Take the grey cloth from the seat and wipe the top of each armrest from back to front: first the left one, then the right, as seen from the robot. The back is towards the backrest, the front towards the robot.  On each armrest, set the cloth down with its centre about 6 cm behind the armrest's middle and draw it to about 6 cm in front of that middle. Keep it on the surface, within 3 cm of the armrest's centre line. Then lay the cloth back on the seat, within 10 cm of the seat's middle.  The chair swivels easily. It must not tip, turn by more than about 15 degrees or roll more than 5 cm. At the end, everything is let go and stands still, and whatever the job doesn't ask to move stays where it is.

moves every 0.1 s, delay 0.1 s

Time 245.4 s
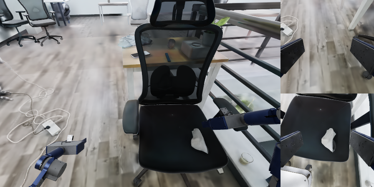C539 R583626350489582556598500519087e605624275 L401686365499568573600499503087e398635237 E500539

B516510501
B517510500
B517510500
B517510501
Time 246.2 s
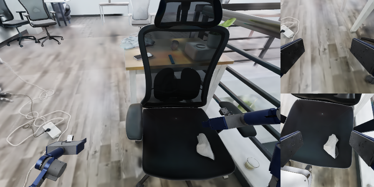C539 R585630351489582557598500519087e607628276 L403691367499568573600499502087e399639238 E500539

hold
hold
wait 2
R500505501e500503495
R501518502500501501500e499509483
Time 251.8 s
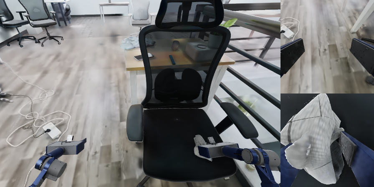C539 R590683350492582557599500514046e604639239 L403691366499568573600499502087e400639237 E500539

R484472507500498500490
R473469512500496500490
R465469516500496500490
R461470518500496500490
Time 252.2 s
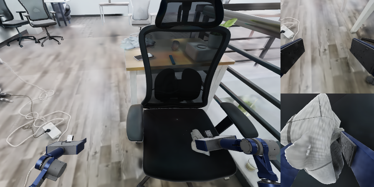C539 R580670355490582557598499518046e600638249 L403691366499568573600499502087e400639237 E500539

R459470519500496500490
R459470519500497500490
R459470519501497500490
R459471518501496500490
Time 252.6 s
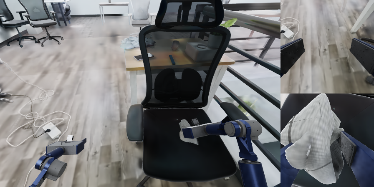C539 R562657363487582556597499523046e590634264 L403691366499568573600499502087e400639237 E500539

R459470518500496500490
R459470519500496500490
R459470519500496500490
R459470518500497501490
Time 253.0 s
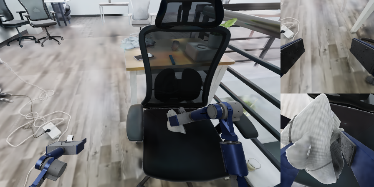C539 R545645371484582555596499529045e579626278 L403691366499568573600499502087e400639237 E500539

R459471518500496501490
R460472517500495500490
R462473515501497500490
R464474513
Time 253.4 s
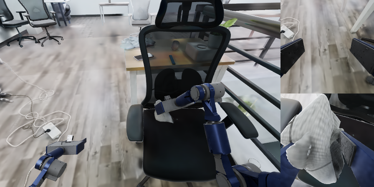C539 R528633378481582554594500534045e568615288 L403691366499568573600499502087e400639237 E500539

R464476511500498500490
R463476511500497500490
R474483508
R485490504
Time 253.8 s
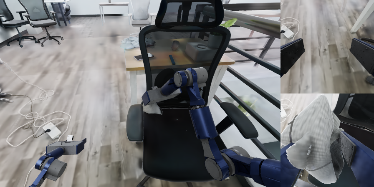C539 R513623383479581554593500537045e560605294 L403691366499568573600499502087e400639237 E500539

R488493503500499500490
R489494503
R489492503
R489494503500499500490
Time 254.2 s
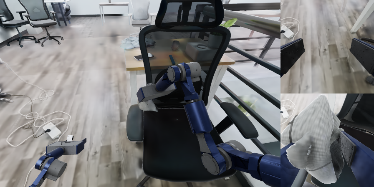C539 R509621384479582553593500537045e557601295 L403691366499568573600499502087e400639237 E500539

R488498503
R487501502
R486502501
R489502501
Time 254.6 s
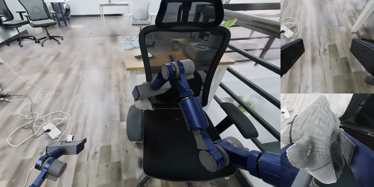C539 R503621385478582553593500538045e554598295 L403691366499568573600499502087e400639237 E500539

R491505500
R490508499
R489509499
R492507500
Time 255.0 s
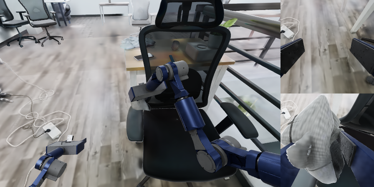C539 R499623385478582553593500538045e552597295 L403691366499568573600499502087e400639237 E500539

R492507500
R491509499
R491509499
R492508500
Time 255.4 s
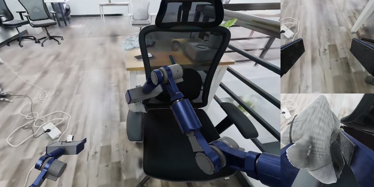C539 R496627385478582553593500538045e551597294 L403691366499568573600499502087e400639237 E500539

R493508500
R495508499
R496507499
R496507500
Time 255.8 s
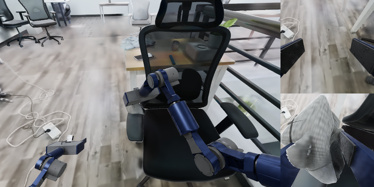C539 R493630385478582553593500538045e550597293 L403691366499568573600499502087e400639237 E500539

R497506500
R498505500
R498504500
R498504500
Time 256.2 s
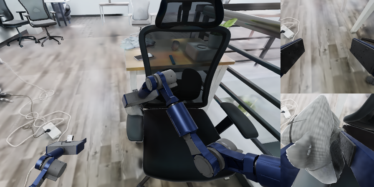C539 R492632385478582553593500538045e550598292 L403691366499568573600499502087e400639237 E500539

R499505500
R500505500
R500505500
R500505500
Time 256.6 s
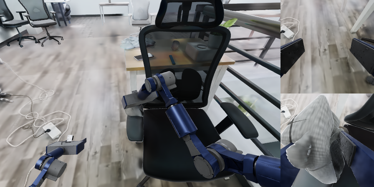C539 R491634384478582553592500538045e550598292 L403691366499568573600499502087e400639237 E500539

R500505500
R500504500
R500504500
R500505500
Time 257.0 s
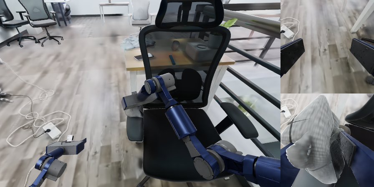C539 R491635384478582553592500538045e550599291 L403691366499568573600499502087e400639237 E500539

R499505500
R500505500
R500502500
hold
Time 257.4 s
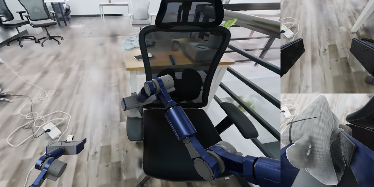C539 R490637384478581554592500538045e550600291 L403691366499568573600499502087e400639237 E500539

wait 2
R501501494
R501501488
R501502486
R501502489
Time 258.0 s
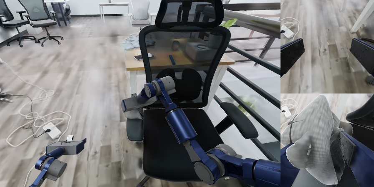C539 R491636381477581554592500538045e550602289 L403691366499568573600499502087e400639237 E500539

R501501489
R501501486
R500502486
R501502486
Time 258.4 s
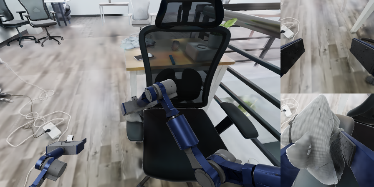C539 R491636376477581554592500538045e550606286 L403691366499568573600499502087e400639237 E500539

R501502486
R501502486
R501502485
R501502485
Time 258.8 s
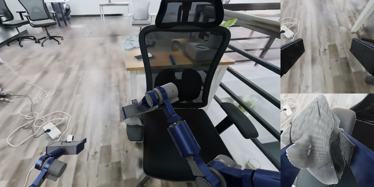C539 R491636370478581554592500538045e551609283 L403691366499568573600499502087e400639237 E500539

R501502486
R501502486
R501502486
R501502486
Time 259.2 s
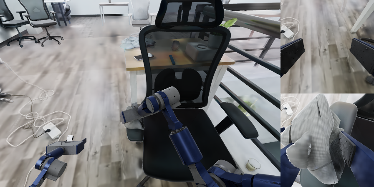C539 R492636364478581555592500538044e551612280 L403691366499568573600499502087e400639237 E500539

R502502485
R502502485
R501502486
R501502486
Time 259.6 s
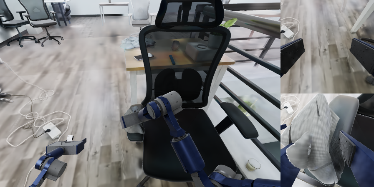C539 R492637358478581554593500538044e552615277 L403691366499568573600499502087e400639237 E500539

R501502486
R501502485
R501502486
R503491493
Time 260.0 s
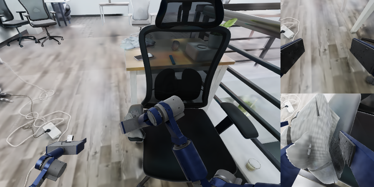C539 R492637352478581554593500538044e552617275 L403691366499568573600499502087e400639237 E500539

R504479499
R518473504
R533469509
R539469511
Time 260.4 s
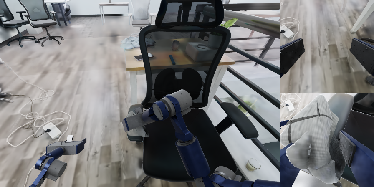C539 R500628353479582553592500538044e553615278 L403691366499568573600499502087e400639237 E500539

R541472511
R542472511
R541472511
R541472511
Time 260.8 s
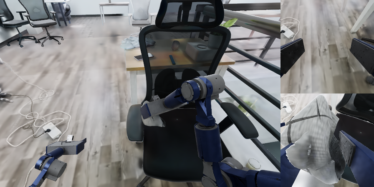C539 R518615357478582553592500538044e558611287 L403691366499568573600499502087e400639237 E500539

R542471511
R537474510
R533477509
R518488505
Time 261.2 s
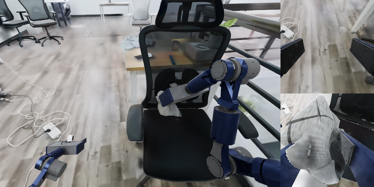C539 R535604361478582553592500538044e563606295 L403691366499568573600499502087e400639237 E500539

R504497502
hold
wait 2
R508505506e505503501
R531520522498502499490e519507503
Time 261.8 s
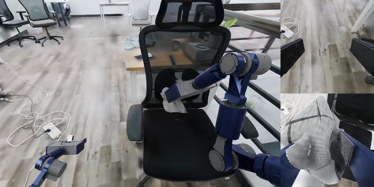C539 R537603363478582553592500539044e568606297 L403691366499568573600499502087e400639237 E500539

R562537539495506498490e535512505
R593549549495509499490e550514504
R618551548496512500490e560514501
R637547540499514500490e565511498
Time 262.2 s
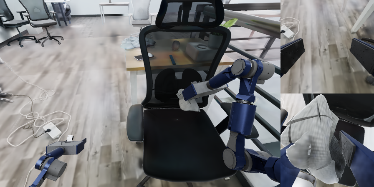C539 R574622382486585550596501527044e585610298 L403691366499568573600499502087e400639237 E500539

R643536529502515500490e564507494
R632522516504514500490e557502492
R607511507505512500490e544500492
R567504501504508500490e527499494
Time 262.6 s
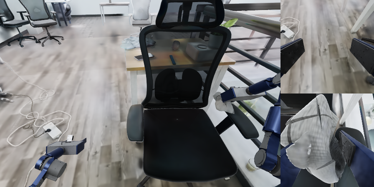C539 R630633391496582556600500507044e607612296 L403691366499568573600499502087e400639237 E500539

R525500499502503500490e510500497
R504500499
hold
hold
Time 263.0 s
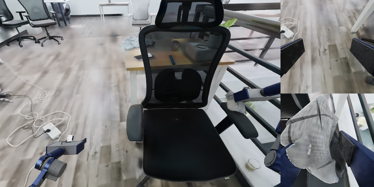C539 R636633391498581558600500504044e612612295 L403691366499568573600499502087e400639237 E500539

hold
R500502501
R500504501
R499505500
R499505500
R500505500
R500504500
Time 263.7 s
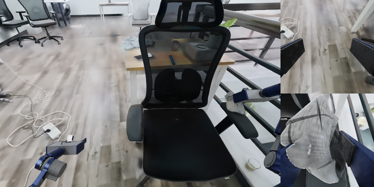C539 R636635391498581558600499504044e611613294 L403691366499568573600499502087e400639237 E500539

R499505500
R500505500500500499490
R500504500
R500504501
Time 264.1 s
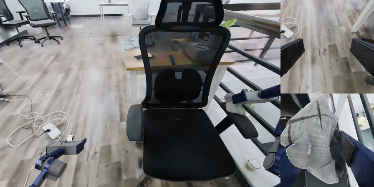C539 R636637391498581558600499504044e611613293 L403691366499568573600499502087e400639237 E500539

R499503500
hold
hold
hold
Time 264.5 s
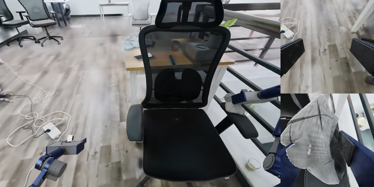C539 R636637391498581559600499504044e611614293 L403691366499568573600499502087e400639237 E500539

hold
R500501494
R501501488
R501502486
R501501490
R501501489
